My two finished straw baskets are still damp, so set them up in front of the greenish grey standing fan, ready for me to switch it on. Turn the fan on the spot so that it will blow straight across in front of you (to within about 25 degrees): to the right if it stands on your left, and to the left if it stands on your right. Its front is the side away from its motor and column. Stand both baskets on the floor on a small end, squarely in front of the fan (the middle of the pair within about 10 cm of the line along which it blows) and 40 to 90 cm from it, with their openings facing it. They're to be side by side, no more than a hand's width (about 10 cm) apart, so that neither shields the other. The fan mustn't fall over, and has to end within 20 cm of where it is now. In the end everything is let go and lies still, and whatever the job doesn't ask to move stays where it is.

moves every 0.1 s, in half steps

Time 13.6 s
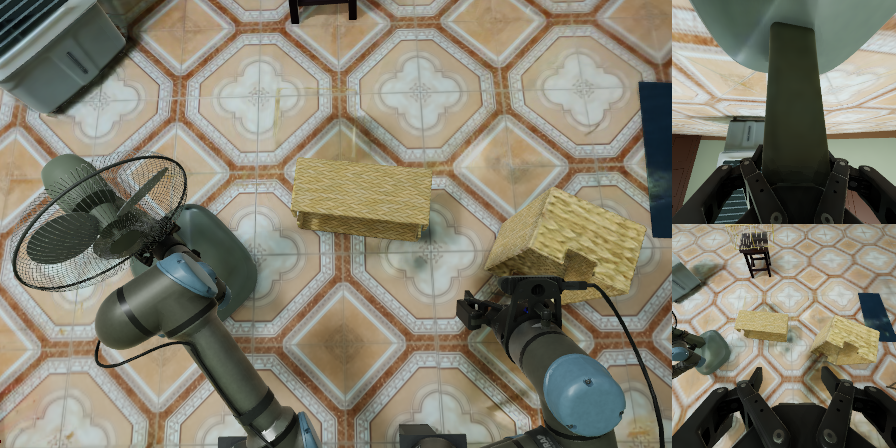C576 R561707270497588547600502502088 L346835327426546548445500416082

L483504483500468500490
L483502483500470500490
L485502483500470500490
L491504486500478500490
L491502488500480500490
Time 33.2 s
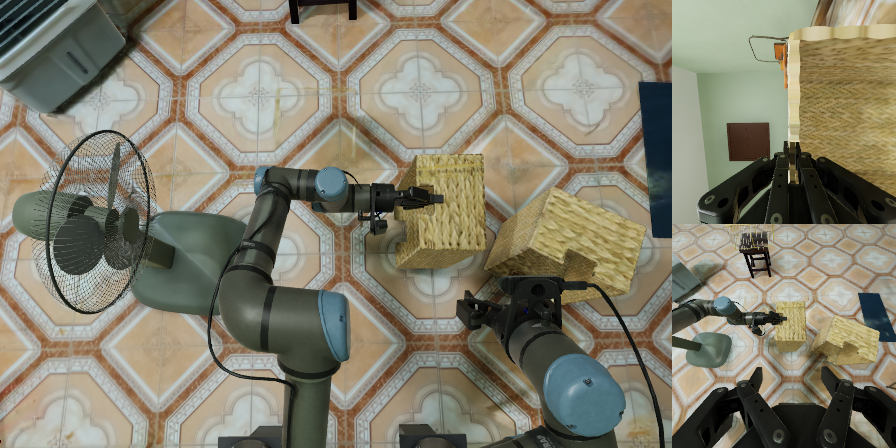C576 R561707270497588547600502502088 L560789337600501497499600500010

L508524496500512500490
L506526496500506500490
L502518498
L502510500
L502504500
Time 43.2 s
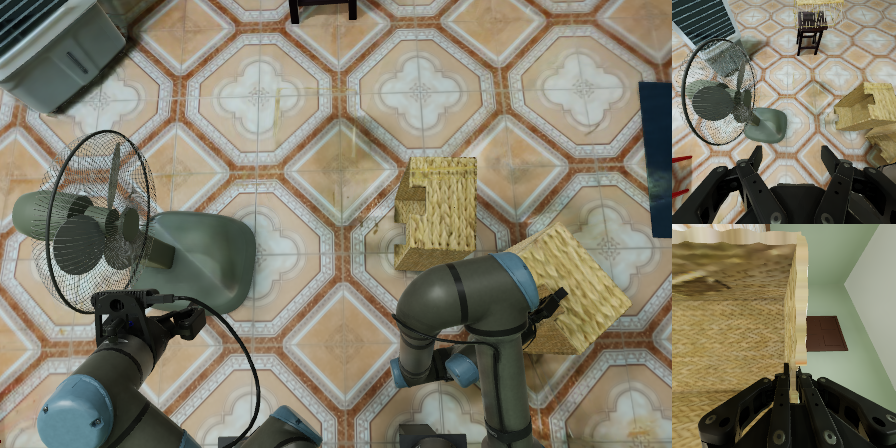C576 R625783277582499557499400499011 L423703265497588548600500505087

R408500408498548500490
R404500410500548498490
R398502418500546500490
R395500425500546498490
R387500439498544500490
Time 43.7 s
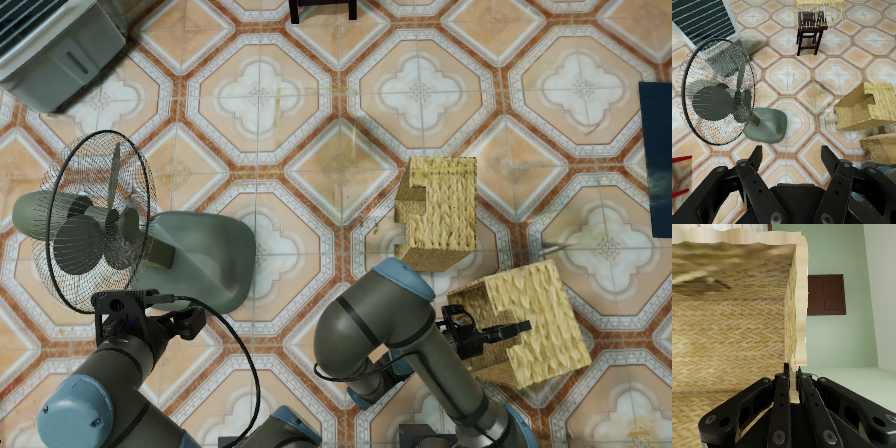C576 R603783258597499523499400499011 L423703265497588548600500505087

R384498447498544500490
R377498469500538500490
R373500486500534500490
R376504512500524500490
R383508527498518500490
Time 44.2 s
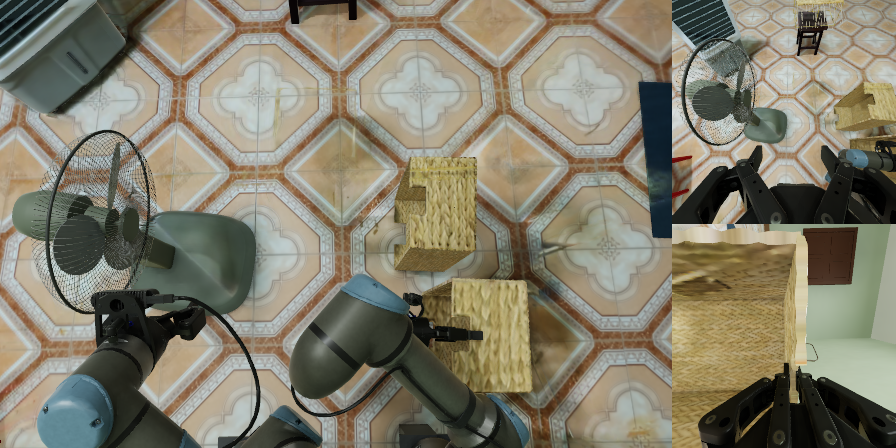C576 R575784254600499496499400500011 L423703265497588548600500505087

R408516536498510498490
R425522533498506498490
R449524526
R459522522
R479522513
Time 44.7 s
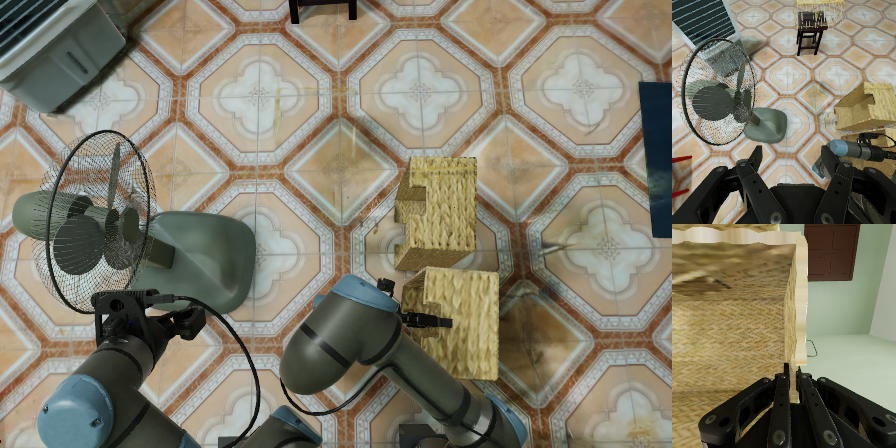C576 R560789260600499492499400500011 L423703265497588548600500505087

R490522506
R498514502
R500506500
hold
hold
hold
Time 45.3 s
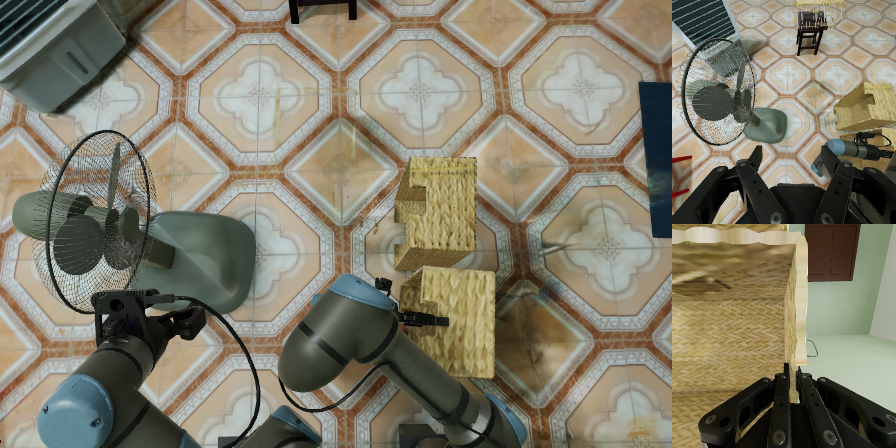C576 R560791261600499492499400500011 L423703265497588548600500505087

R498502500500500498540
R496504500500500498540
R486508503500500500540
R478510503498500500540
R460512504500500500540
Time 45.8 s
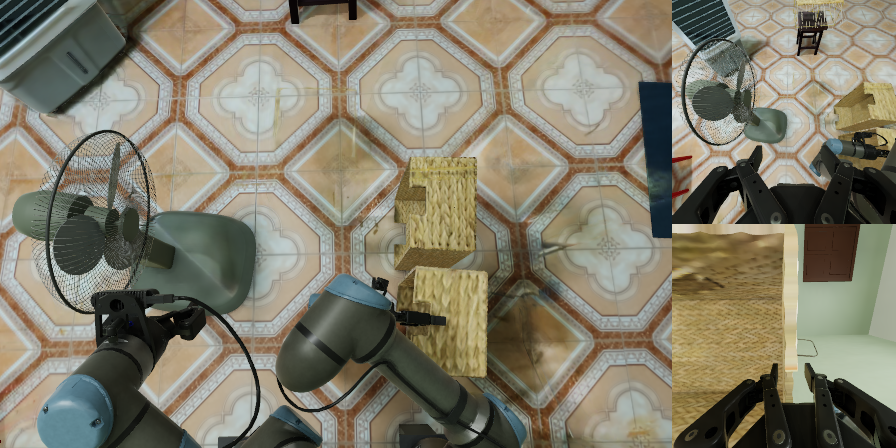C576 R558792261600499492499400500044 L423703265497588548600500505087

R450510502500500500540
R432504505500500500532
R426500505500500500520
R412496508500500500508
R408494508
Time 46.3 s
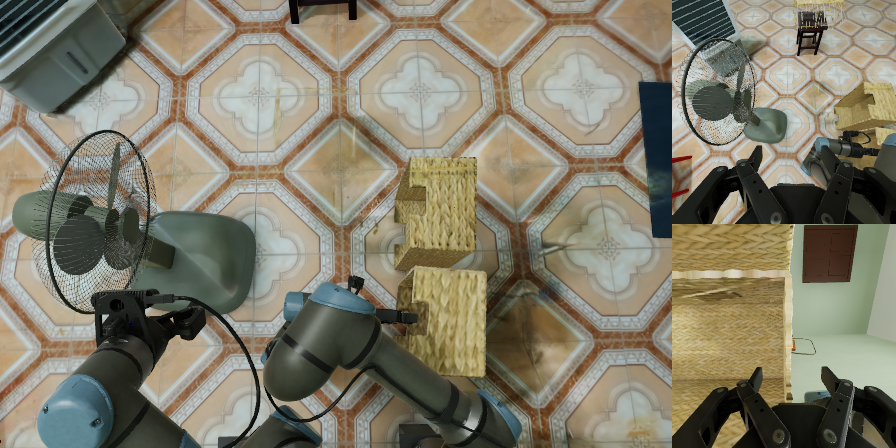C576 R543793262600498492498400500088 L423703265497588548600500505087

R402470508500510504500
R404450508500518508500
R440404505500510506500
R480376501500496500500
R504354498500490496500
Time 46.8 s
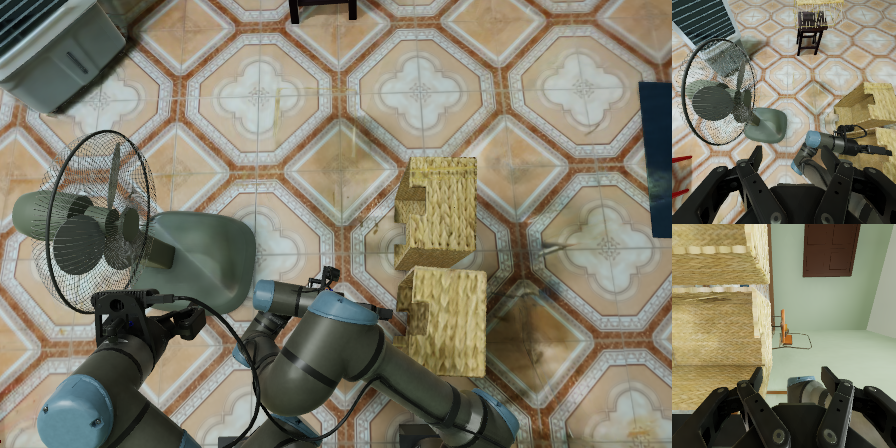C576 R527775263599500488500400500088 L423703265497588548600500505087

R502356500
R504364502500496498500
R508374500500494498500
R506398500
R502416500
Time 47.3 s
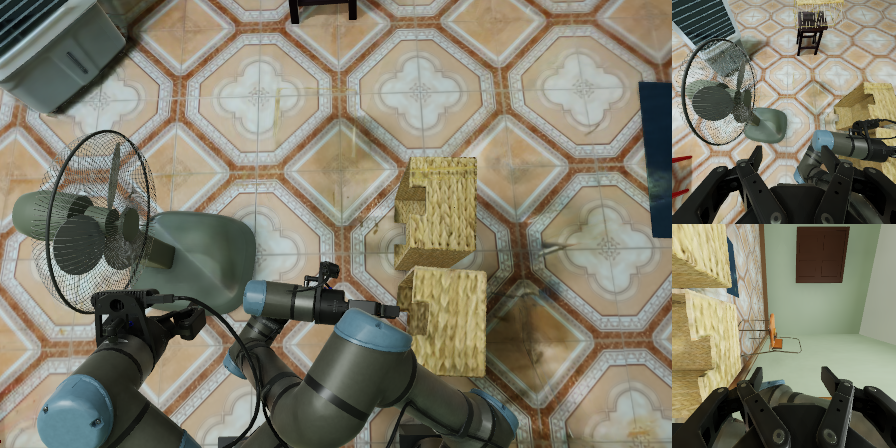C576 R528746263600498492498400501088 L423703265497588548600500505087

R500456500
R502482500
hold
hold
hold
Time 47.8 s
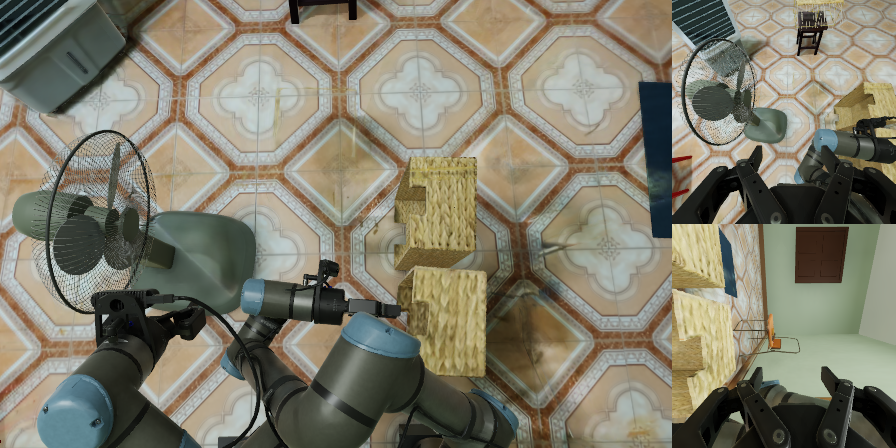C576 R528743263600498492498400501088 L423703265497588548600500505087

hold
hold
hold
hold
hold
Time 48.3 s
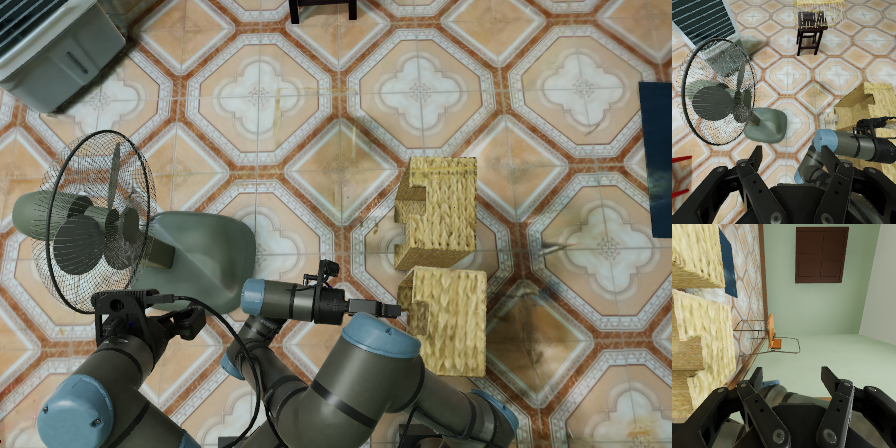C576 R528743263600498492499400501088 L423703265497588548600500505087

hold
hold
hold
hold
hold
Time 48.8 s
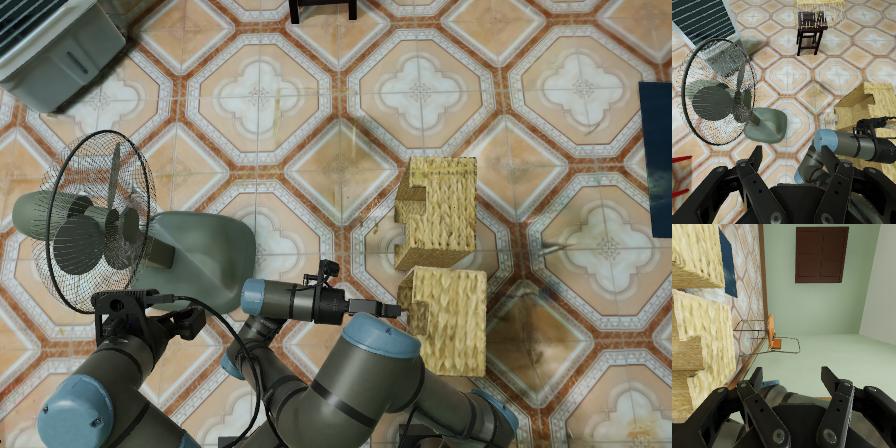C576 R528743263600498492499400500088 L423703265497588548600500505087

done
